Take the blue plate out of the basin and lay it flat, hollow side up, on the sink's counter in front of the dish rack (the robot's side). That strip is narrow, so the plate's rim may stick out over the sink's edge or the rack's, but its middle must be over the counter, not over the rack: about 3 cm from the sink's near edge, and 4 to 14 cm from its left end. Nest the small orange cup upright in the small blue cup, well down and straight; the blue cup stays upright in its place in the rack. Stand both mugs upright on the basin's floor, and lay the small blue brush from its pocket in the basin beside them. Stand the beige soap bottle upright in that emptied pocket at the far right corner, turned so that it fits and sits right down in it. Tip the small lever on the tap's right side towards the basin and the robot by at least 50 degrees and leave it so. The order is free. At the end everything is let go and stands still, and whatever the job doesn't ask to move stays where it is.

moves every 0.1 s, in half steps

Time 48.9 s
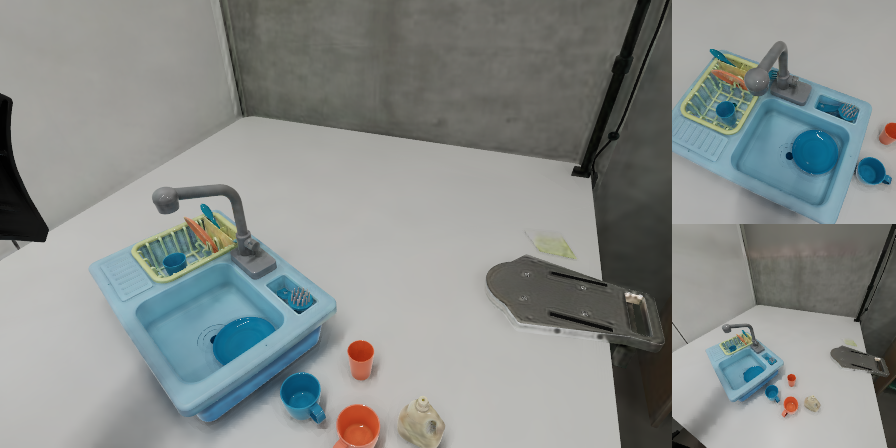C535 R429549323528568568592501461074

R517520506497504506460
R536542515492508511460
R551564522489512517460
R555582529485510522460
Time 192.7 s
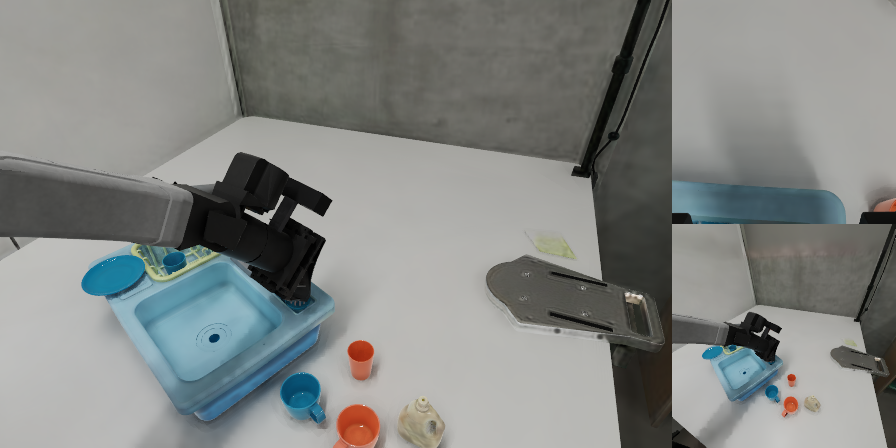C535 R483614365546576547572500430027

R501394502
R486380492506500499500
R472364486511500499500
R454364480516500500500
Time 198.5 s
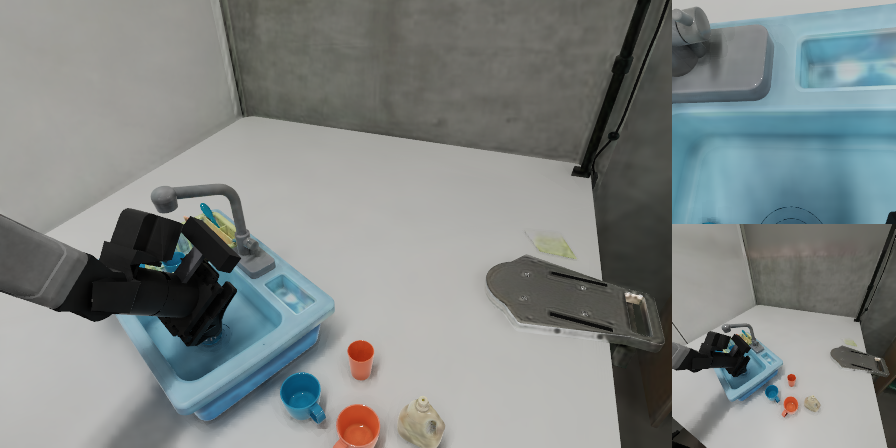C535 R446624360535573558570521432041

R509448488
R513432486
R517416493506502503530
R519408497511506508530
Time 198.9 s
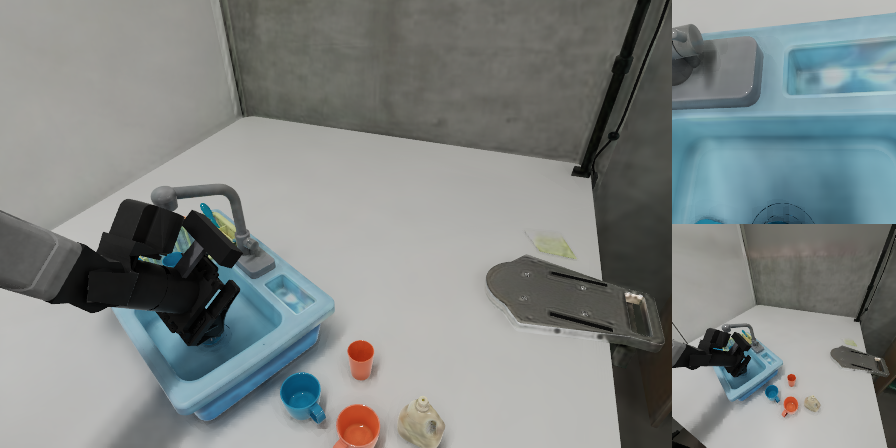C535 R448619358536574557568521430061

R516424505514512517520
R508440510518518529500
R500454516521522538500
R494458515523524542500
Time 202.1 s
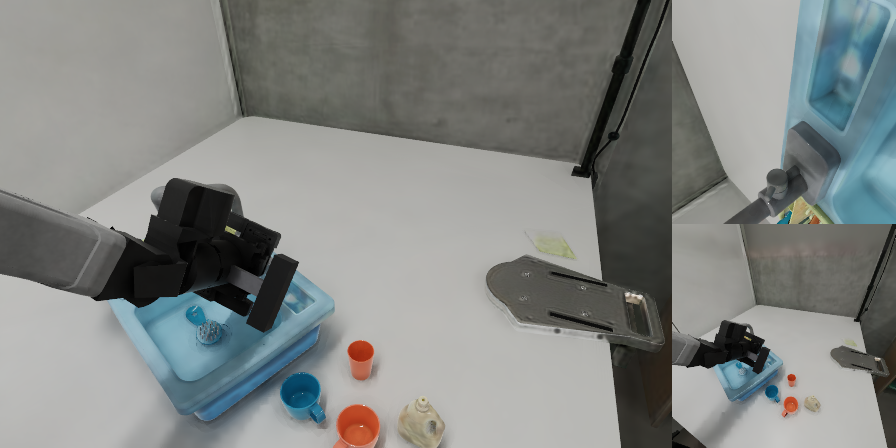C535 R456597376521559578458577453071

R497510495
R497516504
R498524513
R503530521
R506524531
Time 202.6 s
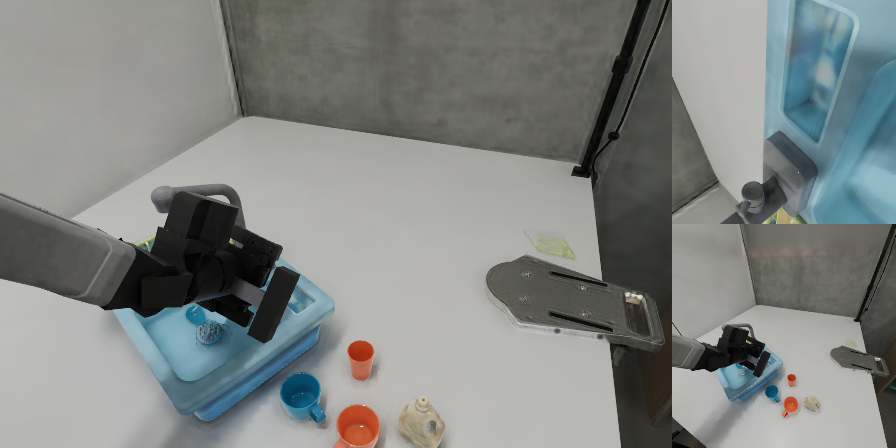C535 R456604375520562576456575450071

R512506539
R513488541506502494500
R511480537505502493500
R508484535505502493500
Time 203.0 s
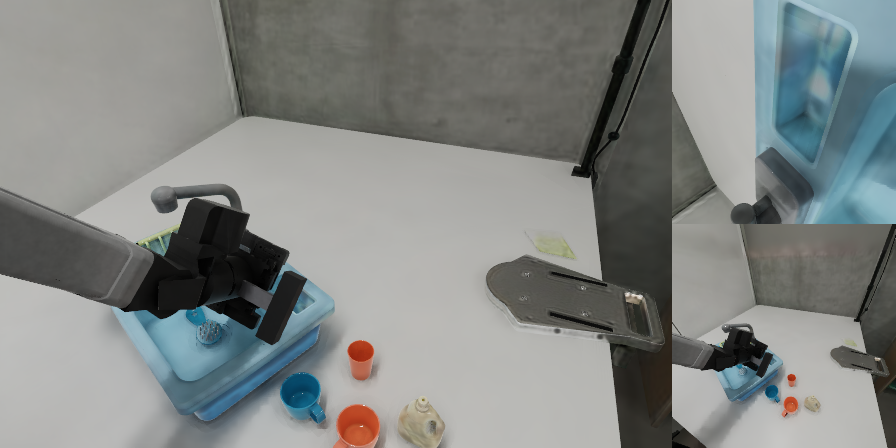C535 R457607378520562576456575450071

R507490533503502494500
R507492528503502494500
R508492527503502494500
R508488527503502494500
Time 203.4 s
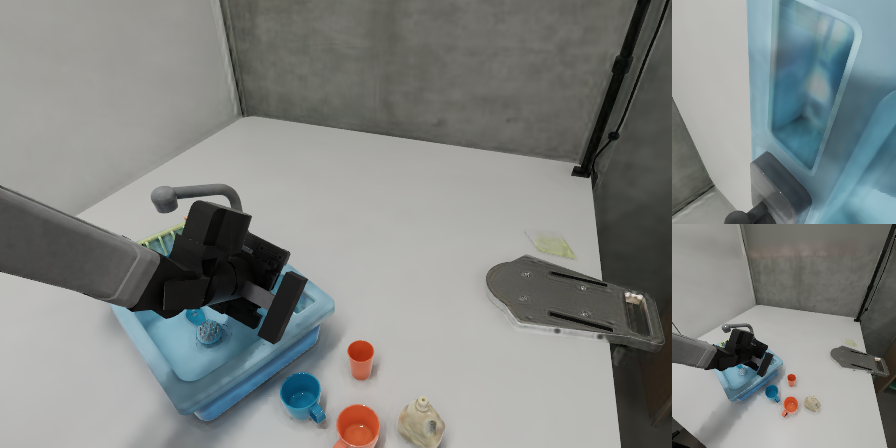C535 R457609380519562576456574450071

R508484527503502494500
R507484526503502494500
R505486522503502494500
R504486520503502494500
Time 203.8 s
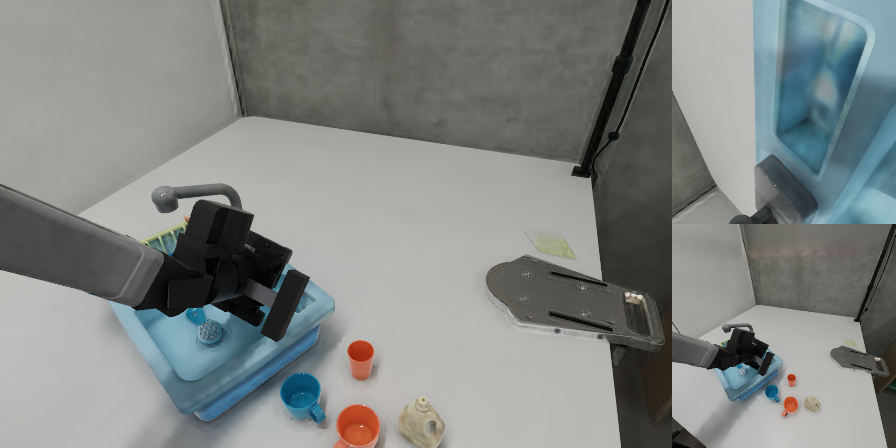C535 R458609381519562576456575451071

R504486520502502495500
R503486519502502495500
R503486519
R502488515
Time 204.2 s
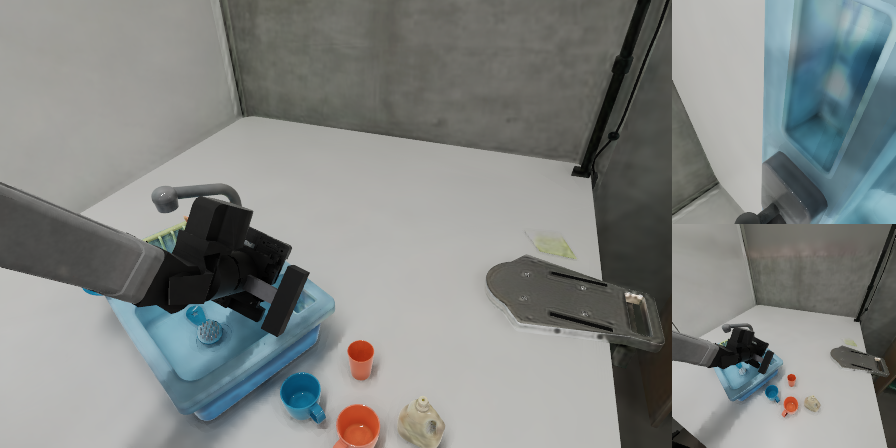C535 R458607383520560577457576451071

R502492508501502497495
R504500500499502498495
R505502497498502501495
R504502495498502501489
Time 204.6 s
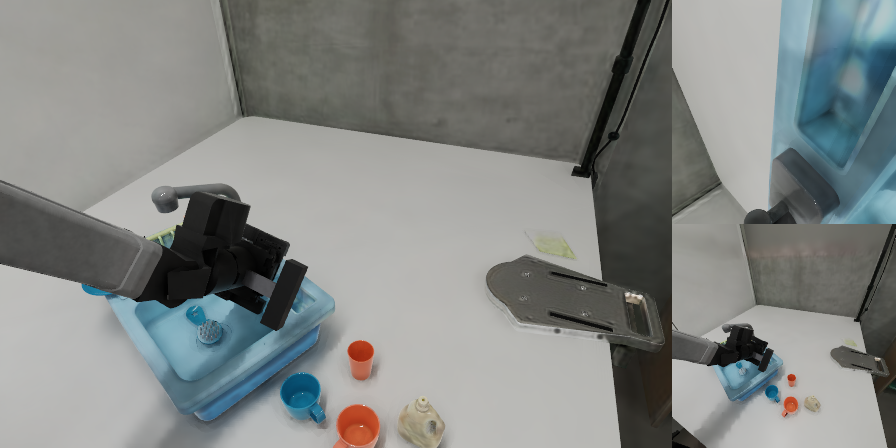C535 R458607384521560577458577452062

R503502496498502501495
R501502497498500501489
R499502498498500501489
R499502498498500501489
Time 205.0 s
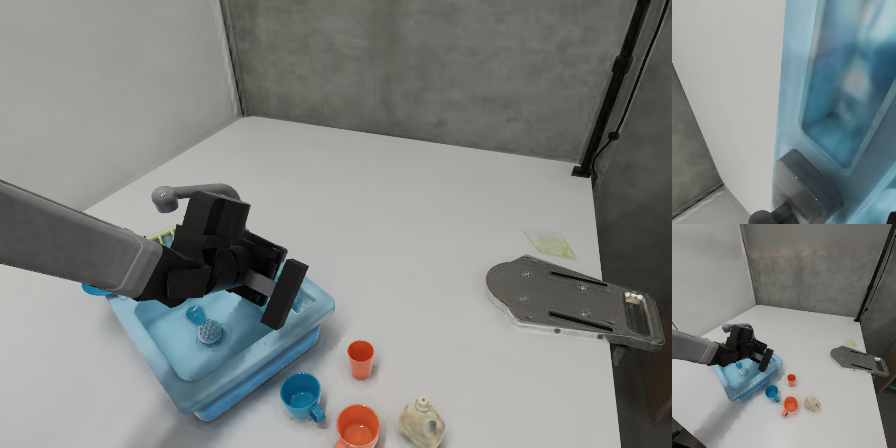C535 R458606384522559578458577453038

R496504497498500501489
R495510491497500502489
R496510493497500502489
R495512491497498502489
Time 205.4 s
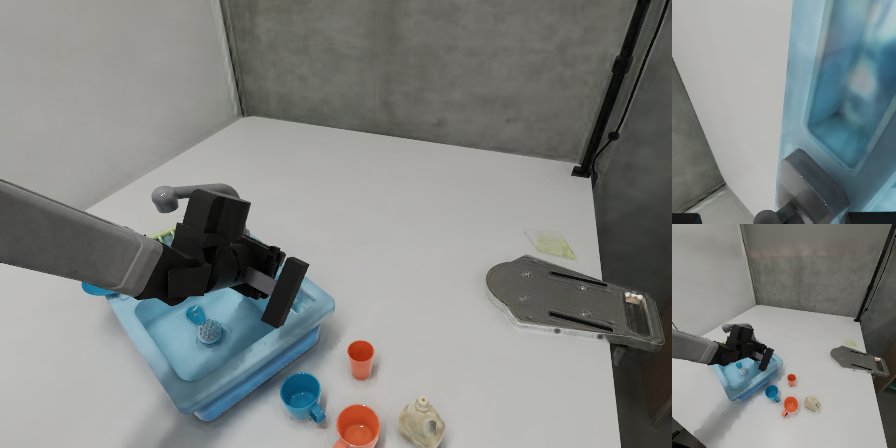C535 R458606384522559578457577453023

R494510494497498502489
R495508496497498499495
R494510494
R497508495497500499495
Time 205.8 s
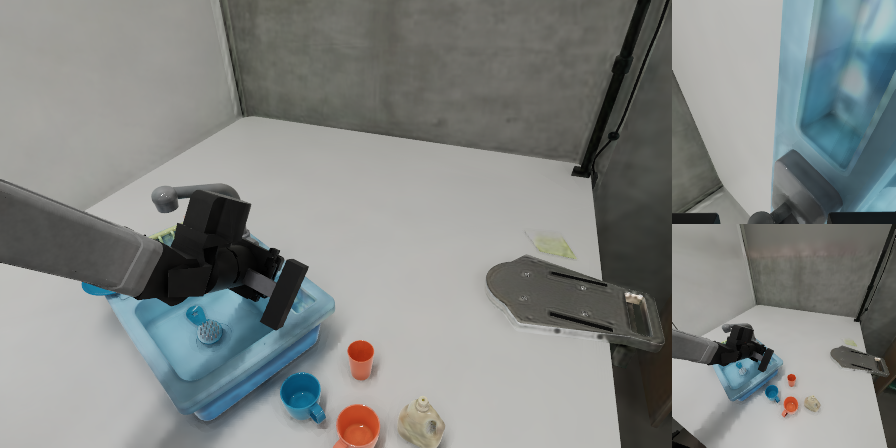C535 R458606384521560577457576452014

R498504497500500500493
R498504497500500500494
R498504497
R498504497
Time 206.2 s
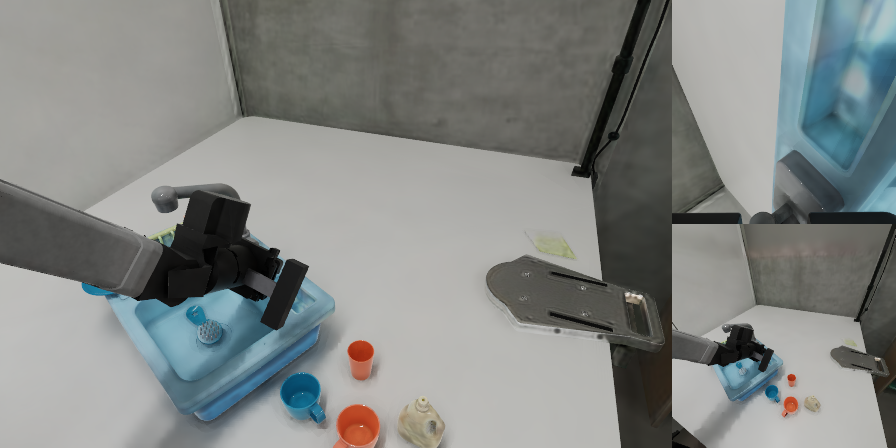C535 R458606384522560577457577453005

R498506497
R498504497
R496504497
R498504497
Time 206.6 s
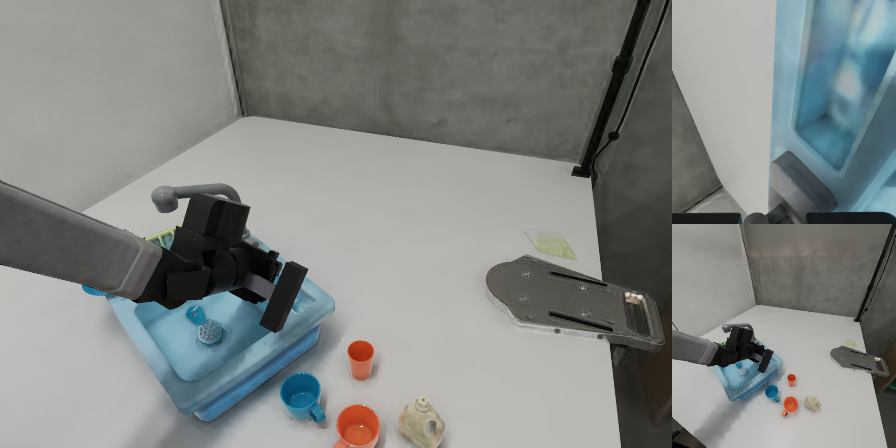C535 R458607383522560577457576452005

hold
R502494503
R503490505
R503490505
R503490505
R503490505
R503490505
R503492505
R503492505
R503492505
R503492505
R503492505
R503492505
R503492505
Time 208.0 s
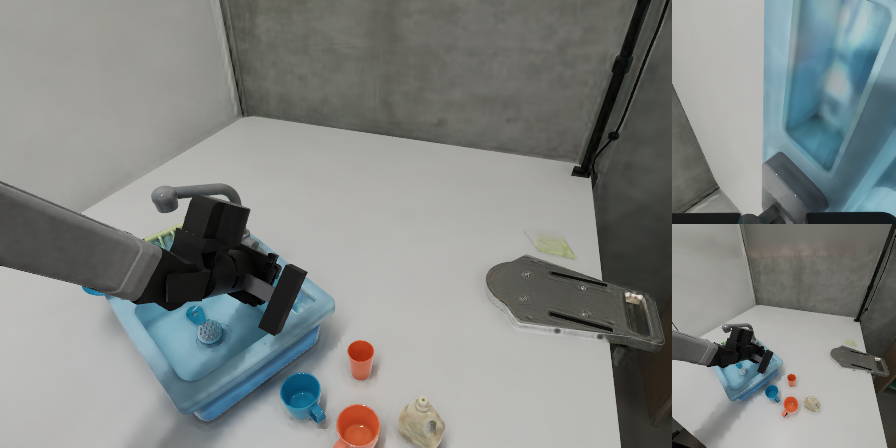C535 R458608383521561576456576451005

R503492505
R505492504
R505492504
R502492503
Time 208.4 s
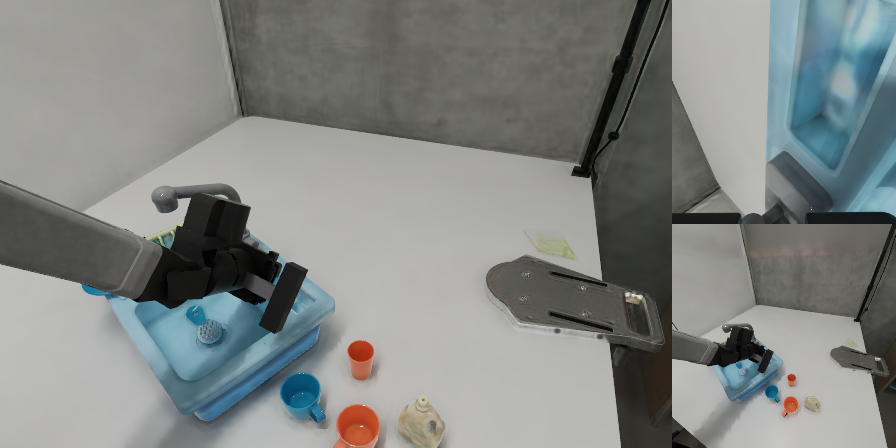C535 R458607383521561576456576452005

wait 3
R499494494
R498488488
R497482481
R494478476
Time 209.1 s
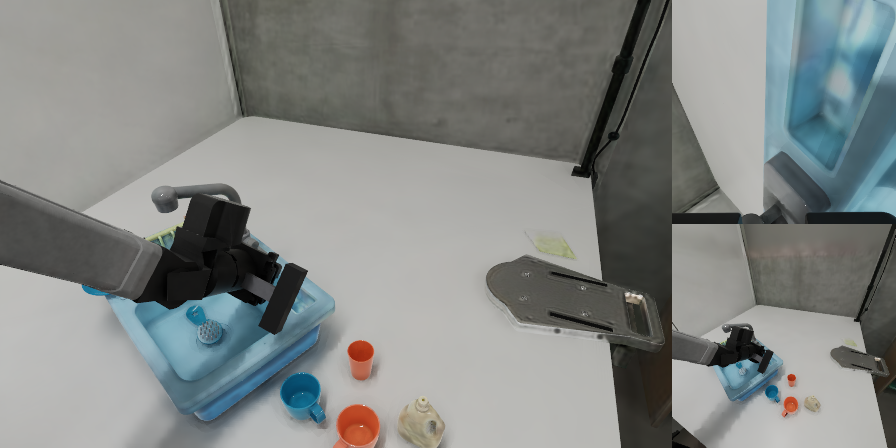C535 R457608382521562576456575451005

R491462471
R492442470
R503430460502496492540
R512432448499492487540
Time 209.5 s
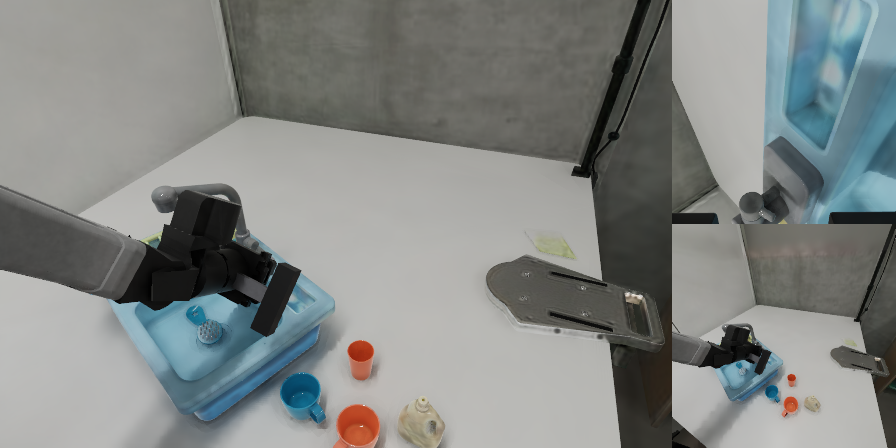C535 R457603379522561576458576451026

R530458431492484477536
R539486419484478470515
R542508410477472467506
R535518407473468464500
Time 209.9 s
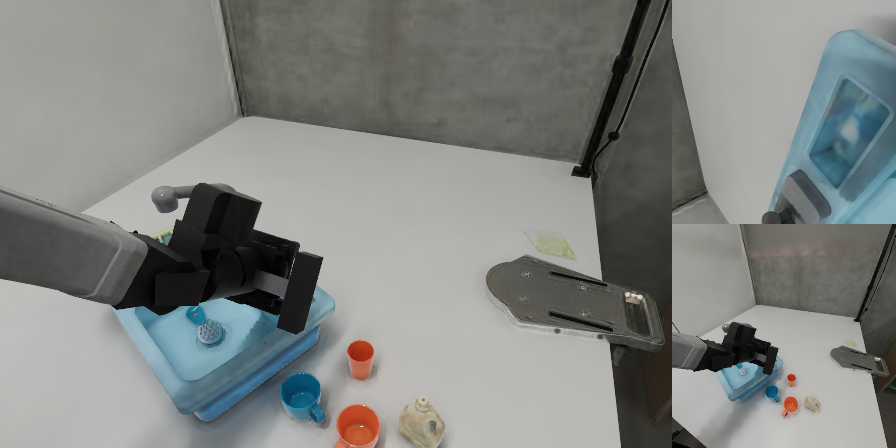C535 R467600369528561574473579445048

R511510432480470477500
R510504435481468474500
R513498433482466471500
R507492446486472478500
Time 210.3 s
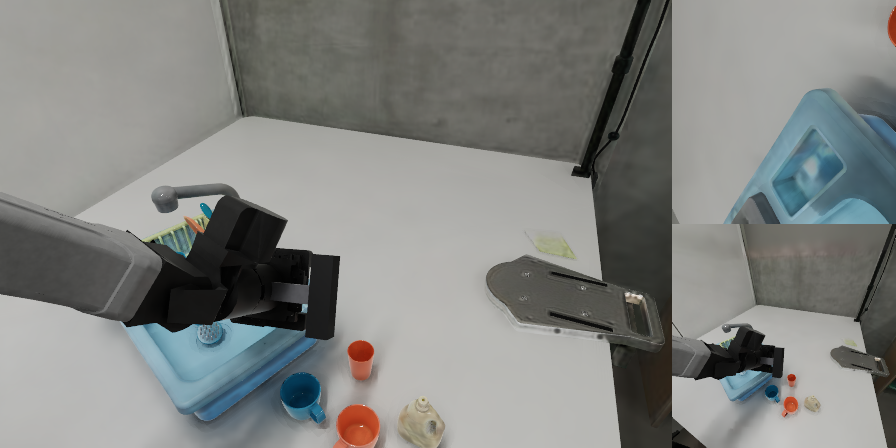C535 R472604360528565571491575434048

R520490436486472476500
R526492431484470470500
R514490447487474477500
R520490441485472474500
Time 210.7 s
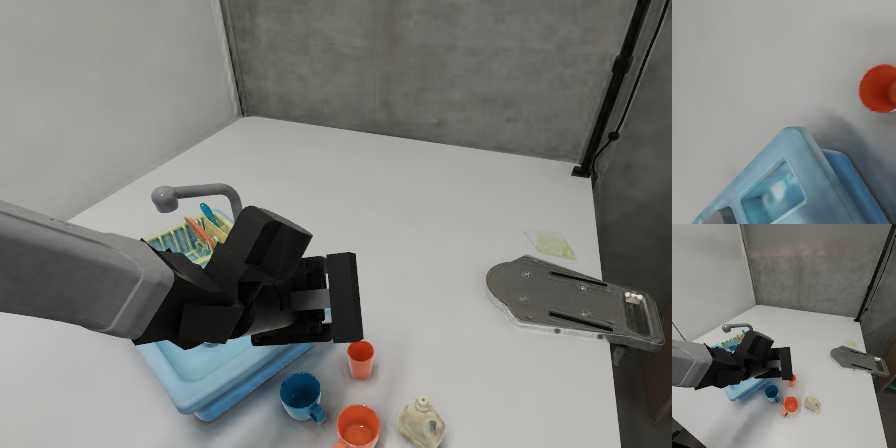C535 R479605351530567568507570429048

R524490436484470472500
R513486449487474477500
R524486441488472475500
R530484438487470468500
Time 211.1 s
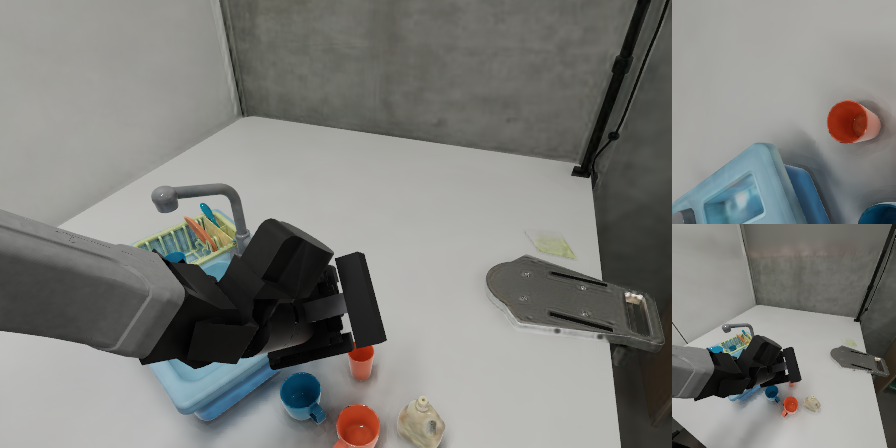C535 R485607343532568566523562425048

R518482454491474475500
R525482447487472473500
R529484441485470469500
R518482454489474476500
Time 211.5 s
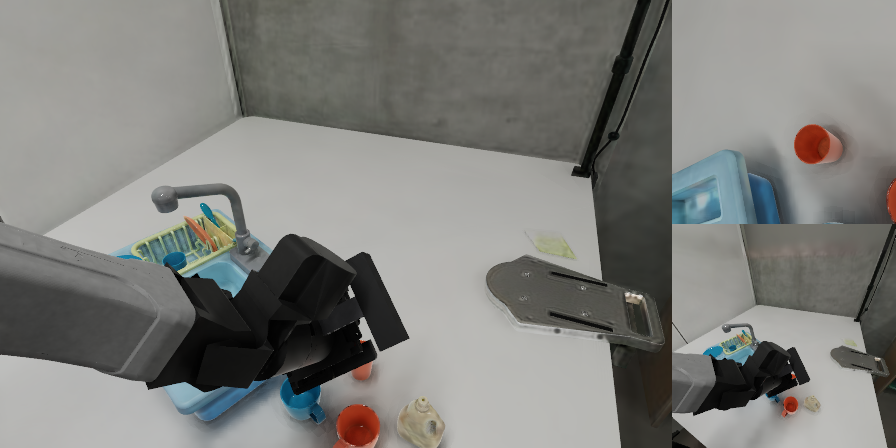C535 R491608335534569564539551423048

R528480448489472472500
R534480442487470468500
R521478456491474475500
R529480450489472472500
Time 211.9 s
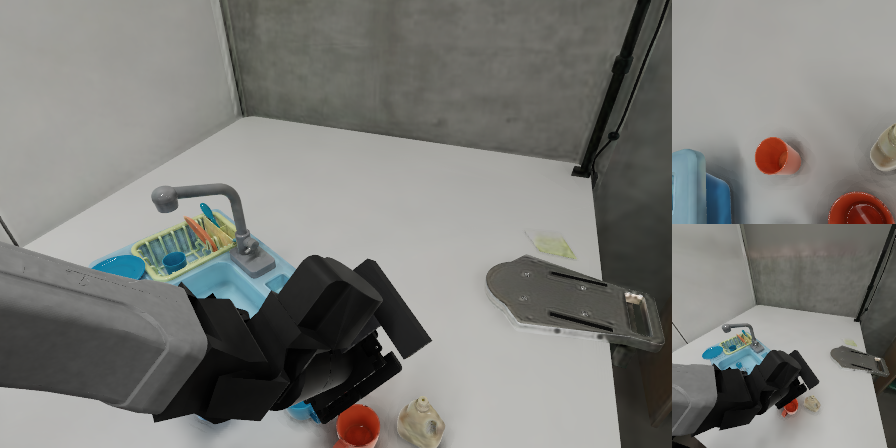C535 R497610327537569562552540424048

R533480445487470468500
R522480458491474475500
R530482451489472472500
R536484446487470468500
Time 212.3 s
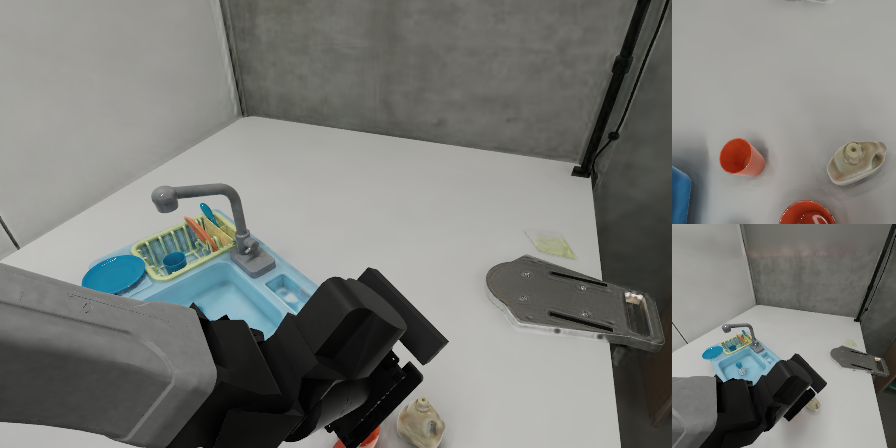C535 R503610319540568561564527428048

R526482460490474474500
R534486454489472472500
R534488454488472470500
R528488464492474473500
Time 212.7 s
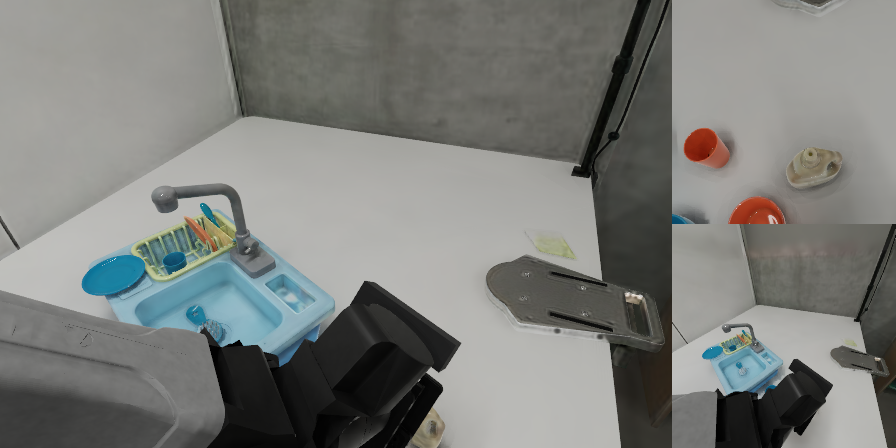C535 R509610311543568560574513434048

R534498479494478476500
R535506497496480480500
R536510507497480481500
R529512511499484487500
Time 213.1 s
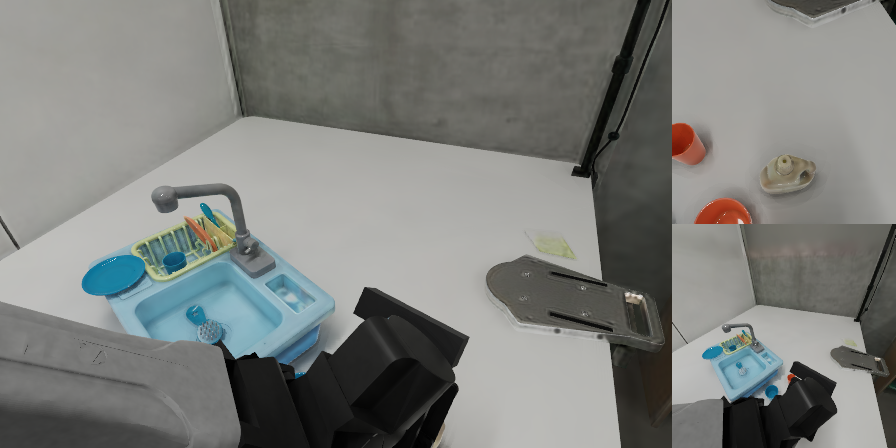C535 R514610309544567560579502439048

R521516513502488492500
R516518516504492495500
R516516521504492495500
R514514522504494495500
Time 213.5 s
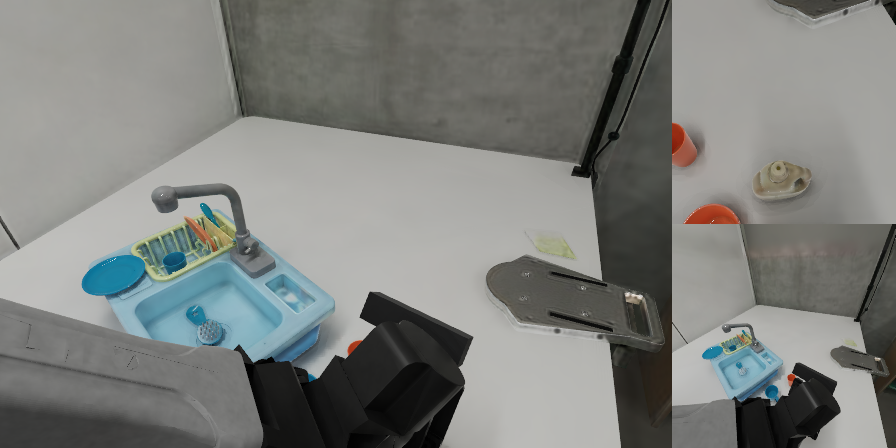C535 R516613309544566560580501440048

R513512523504494495500
R514512522504494495500
R513512523505494497500
R509512520503494498500
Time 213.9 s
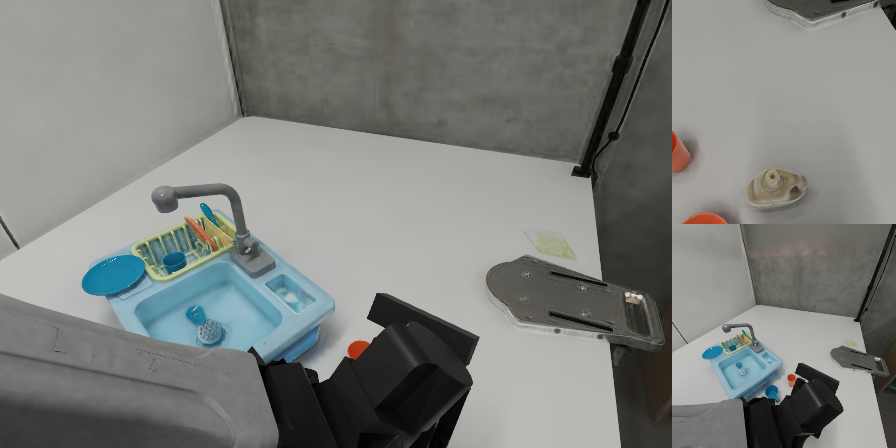C535 R518614310545566561580500440048

R505510518503494498500
R502508515503494498500
R499508514503494498500
R499508514503494498500
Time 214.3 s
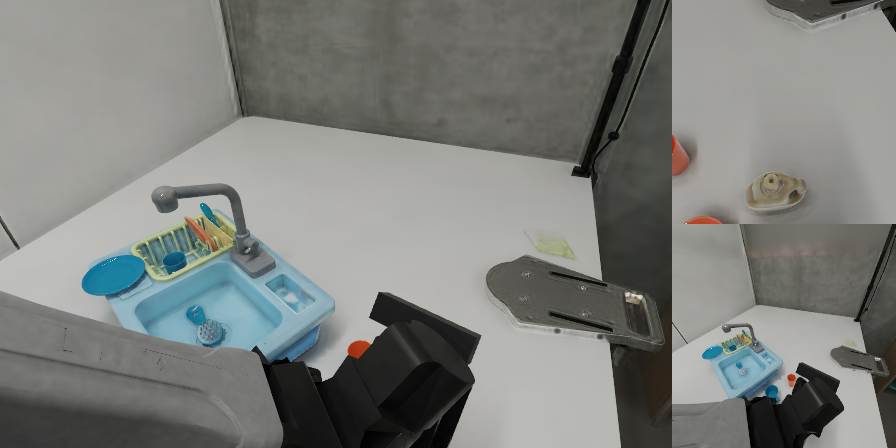C535 R518614311545566561580500441048

R499508514503494498500
R498506513
R499502510
R501498506
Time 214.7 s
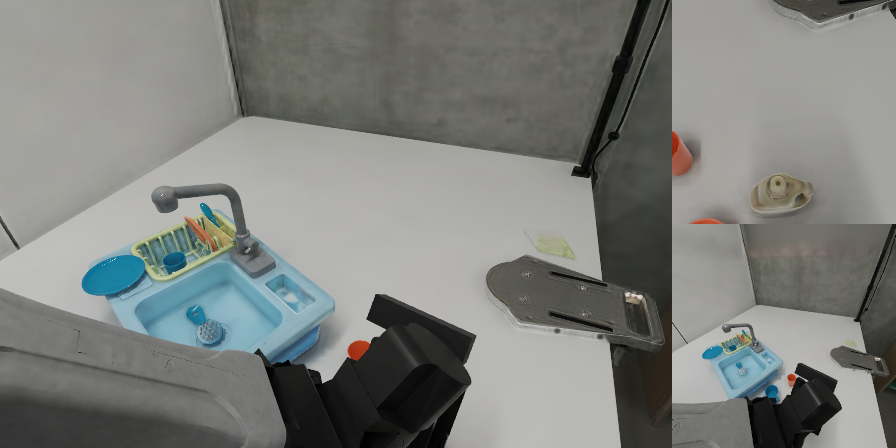C535 R518615312544565562582500442048

R502496503
hold
hold
hold
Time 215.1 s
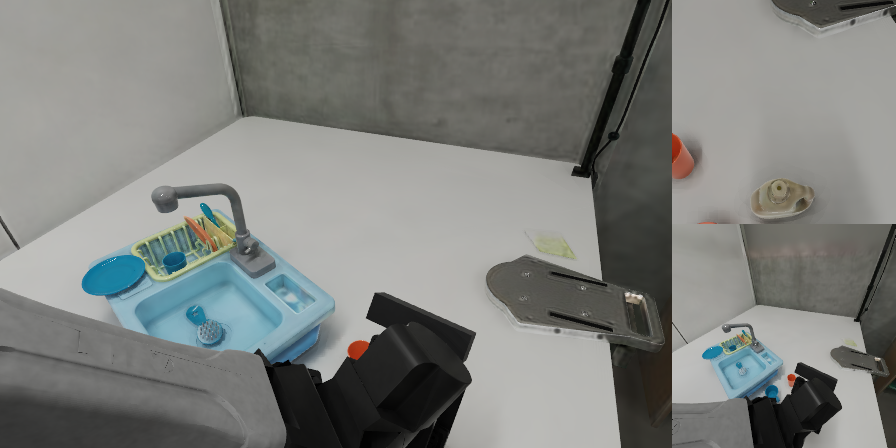C535 R518615313544564563582500443048

hold
R508504510
R513508520
R518512529
R513516532
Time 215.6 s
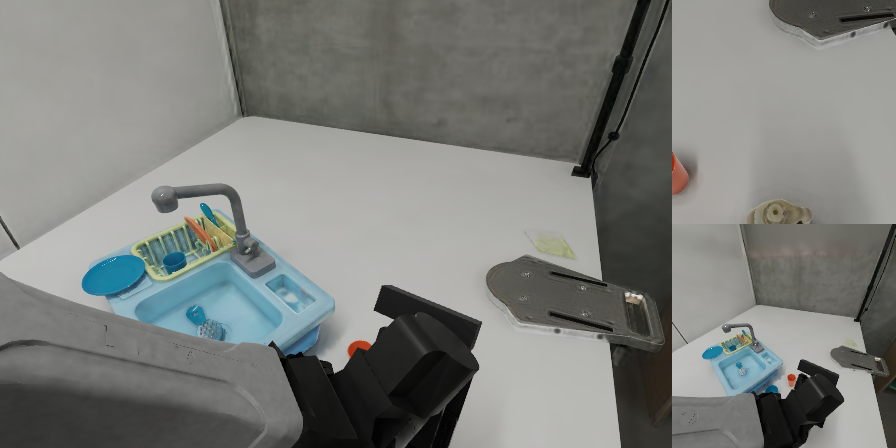C535 R521615317544562564583499444048

R510520526497504506500
R508524518495506507500
R502524503496508509500
R497528495495510512500
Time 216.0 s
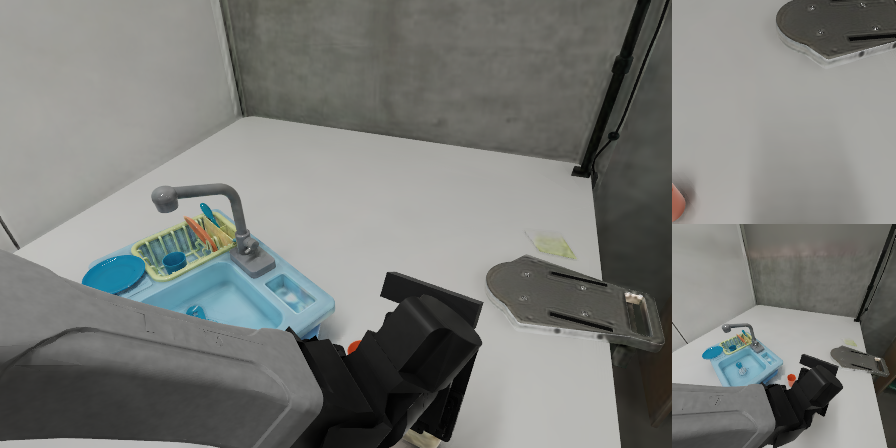C535 R524615322544560566584497446048

R495530491493510513500
R497530495493510513500
R497530495492510511500
R495530496492510511500
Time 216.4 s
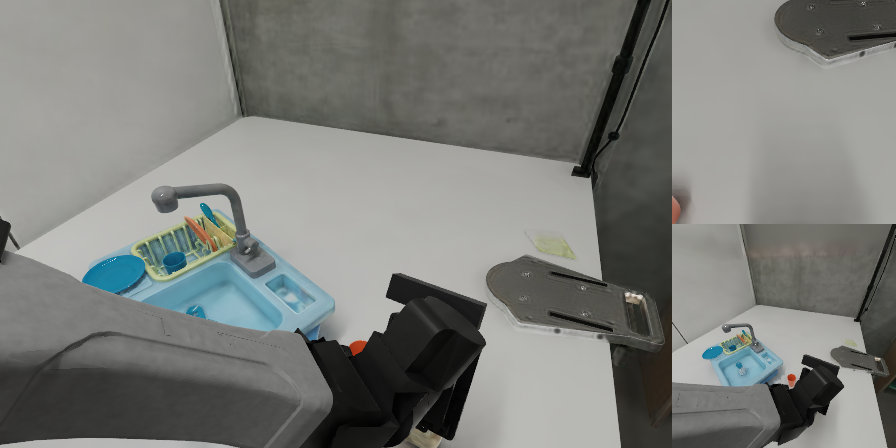C535 R526617324544560566584498446048

R491528491492510511500
R491528489493510513500
R492526486493510513500
R492522486492510511500
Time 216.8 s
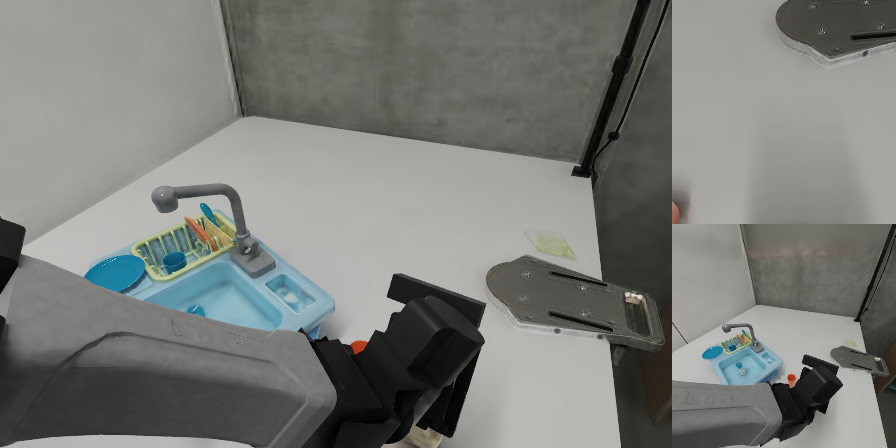C535 R526618325544560567584498446048

R490522483492510511500
R489522483492510511500
R489522483492510511500
R489522483492510511500
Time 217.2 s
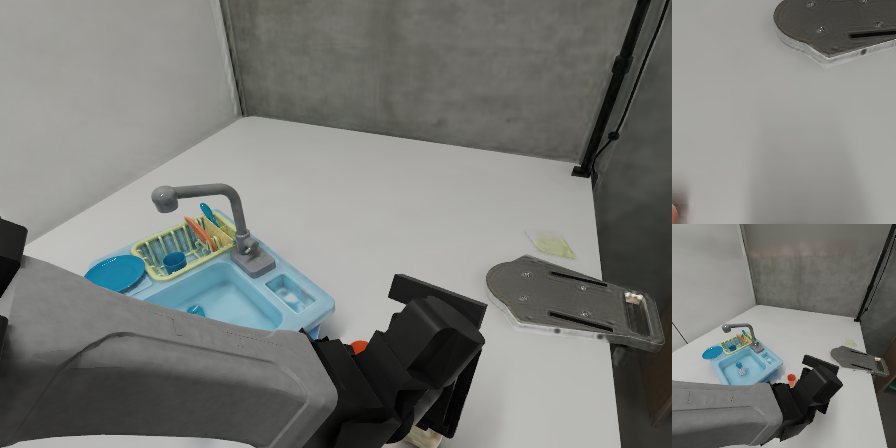C535 R526619324545561566583498445048

R490520485492508511500
R490516490496506509500
R492510493497504506500
R496504497
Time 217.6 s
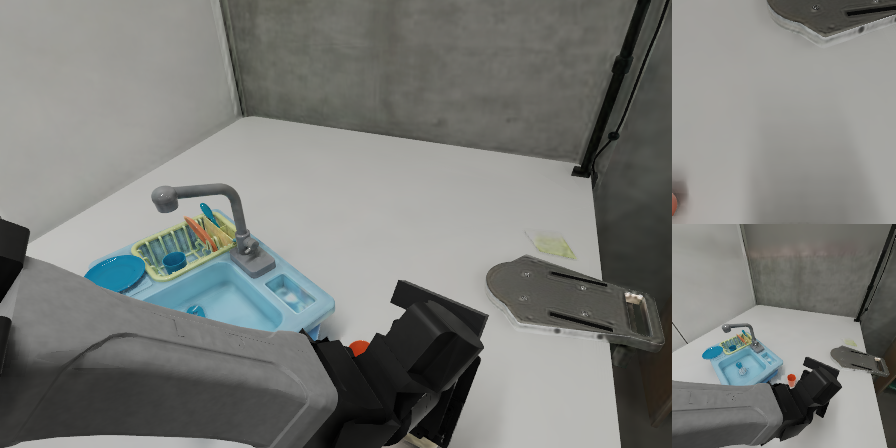C535 R525621323544565562582500442048

hold
hold
hold
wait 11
R501498502502498499493
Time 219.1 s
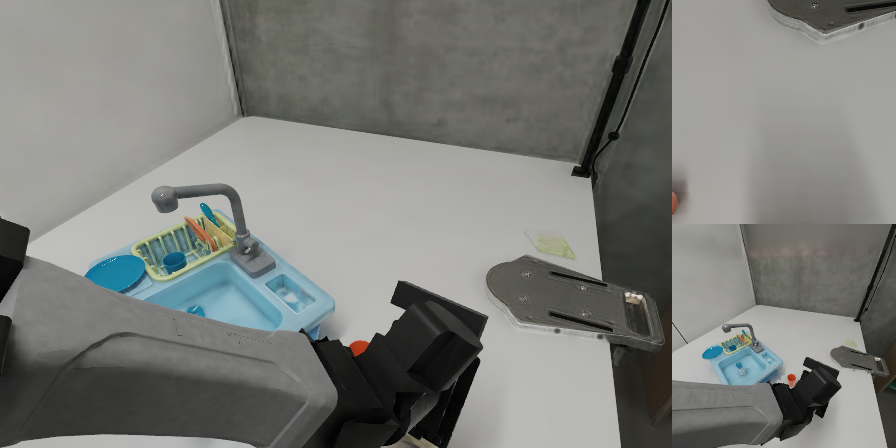C535 R525621322544565562581500442048

R501498502502498499493
R501498502502500499493
R501498502502498499485
R501498502502498499493
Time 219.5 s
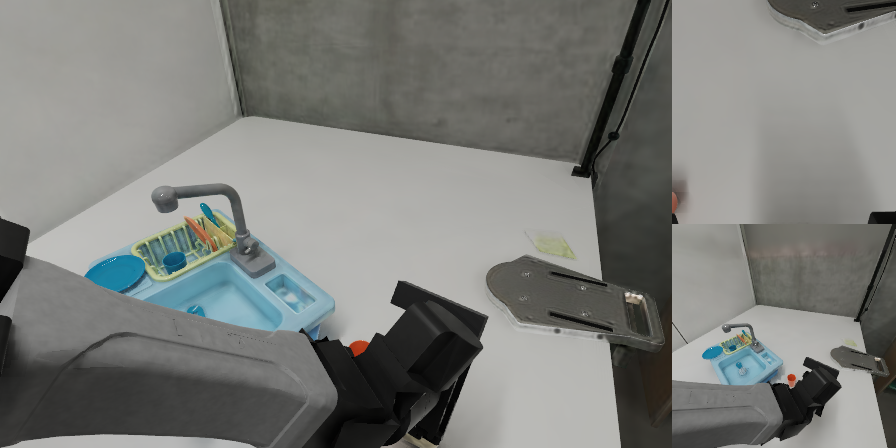C535 R525621323544565562581500442026

R501498502502498499485
R501498502502500499488
R501498502502500499485
R500498500500500500493
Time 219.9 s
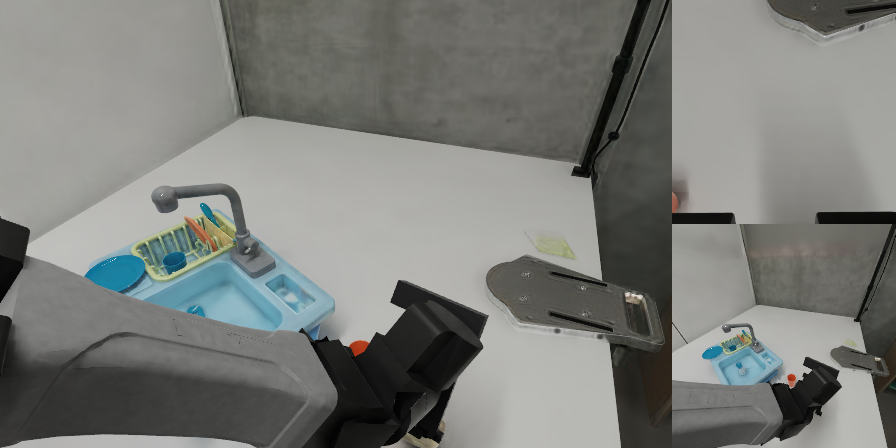C535 R525621323544565562581500442008

R500500500500500500494
R500500500500500500495
R500500500500500500495
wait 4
R500484500
R500470500
R497440502
R493410504
R476376523500504500493
